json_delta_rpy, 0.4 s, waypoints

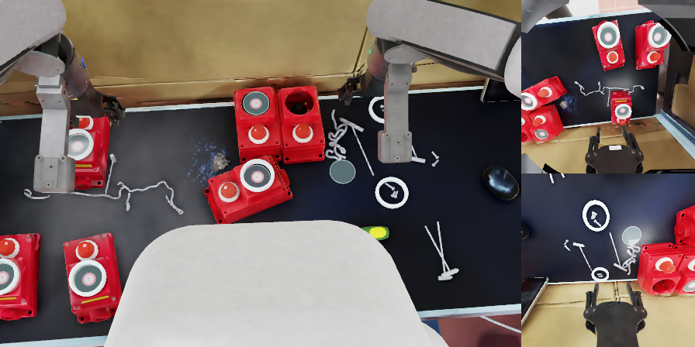R 513 -197 68, 19 -1 -98, 7 100 0, 65. L 471 233 133, 12 -1 -99, 9 100 0, 52. Camera 8 20 991, 39 -3 -92, -7 -100 0

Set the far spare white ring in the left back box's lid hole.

{"right": {"position": {"x": 10.8, "y": -31.2, "z": -19.3}, "rotation": {"roll": 0.1, "pitch": -0.6, "yaw": -0.3}, "grip": 0.93}, "left": {"position": {"x": -0.1, "y": -0.2, "z": -0.2}}}
